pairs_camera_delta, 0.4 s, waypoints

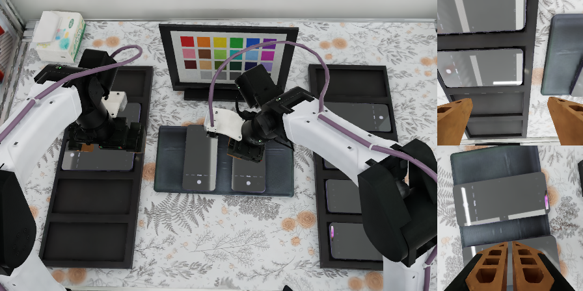R 32 4 877, -42 30 86, 19 -89 40, 3. L -224 5 846, 3 41 91, 100 3 -5, 91. Camera 863, -2 -42 -91

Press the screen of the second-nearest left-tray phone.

R: position x=-56 y=+1 z=+2 rotation rx=-1.5 ry=+2.7 rz=+0.9 grip=-1 | L: position x=+0 y=+0 z=+0 grip=-1
